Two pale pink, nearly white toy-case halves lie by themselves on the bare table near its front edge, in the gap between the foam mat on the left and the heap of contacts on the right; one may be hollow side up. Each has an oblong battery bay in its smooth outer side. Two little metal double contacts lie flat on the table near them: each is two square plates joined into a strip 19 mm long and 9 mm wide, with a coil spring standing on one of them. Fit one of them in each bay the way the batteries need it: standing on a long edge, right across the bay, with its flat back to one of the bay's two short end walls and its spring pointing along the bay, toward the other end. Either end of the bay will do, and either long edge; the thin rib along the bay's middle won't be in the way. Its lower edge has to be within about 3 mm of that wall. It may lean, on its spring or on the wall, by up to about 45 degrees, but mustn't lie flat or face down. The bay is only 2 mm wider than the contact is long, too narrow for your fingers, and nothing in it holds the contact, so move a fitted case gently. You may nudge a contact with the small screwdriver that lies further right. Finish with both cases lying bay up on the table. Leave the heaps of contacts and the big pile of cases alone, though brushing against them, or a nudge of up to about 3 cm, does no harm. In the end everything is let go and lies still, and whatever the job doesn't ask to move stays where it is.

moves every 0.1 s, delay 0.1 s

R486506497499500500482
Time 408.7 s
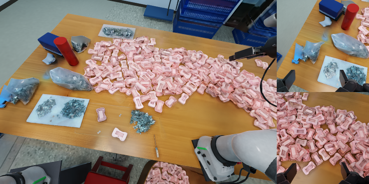C561 R618579339493588547598498518089e625535188 L355575298490587549598501519090e396536152

R473512494498499500482
R460517492497499500482
R465513493
R463513493498501501500
R461514493497501501500
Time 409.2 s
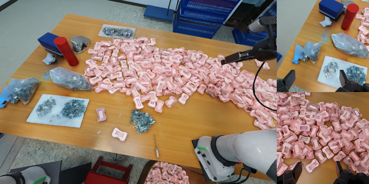C561 R609584337494590544598496520071e626535188 L355575298490587549598501519090e396536152

R456517492497501501500
R465513494
R464514494498500502500
R462515494498500502500
R456517493497500502500
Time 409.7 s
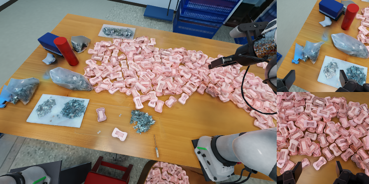C561 R597589335495591540598496520071e627534189 L355575298490587549598501519090e396536152

R465513495498501502500
R463514495498501502500
R461515495497501502500
R455517493497501502500
R464513495497501502500
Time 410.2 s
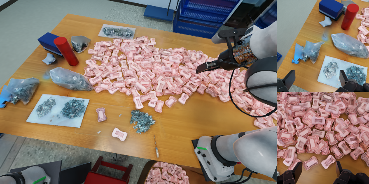C561 R582596332496593537598496521071e627530193 L355575298490587549598501519090e396536152

R463513495497501502500
R460512495497500502500
R453513494496500502500
R461509495497501502500
R459510495496501502500
